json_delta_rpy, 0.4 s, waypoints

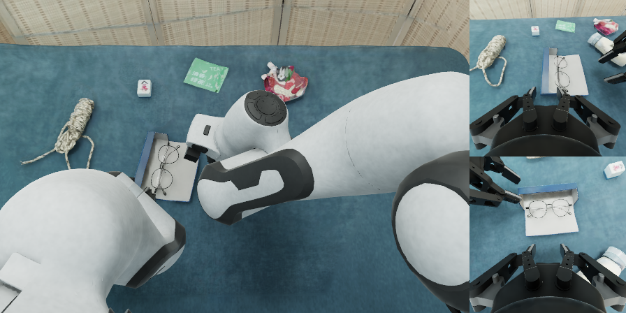R 492 -14 59, 9 32 -94, 96 -28 0, 55. L 453 155 52, 63 -12 -77, -16 -99 2, 48. Camera 128 -59 887, 44 -1 -90, -3 -100 0

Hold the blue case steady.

{"right": {"position": {"x": -0.9, "y": -1.4, "z": 1.8}, "rotation": {"roll": -0.5, "pitch": -0.1, "yaw": -0.2}}, "left": {"position": {"x": 14.7, "y": 0.6, "z": -2.7}, "rotation": {"roll": 1.2, "pitch": -1.3, "yaw": -0.7}}}
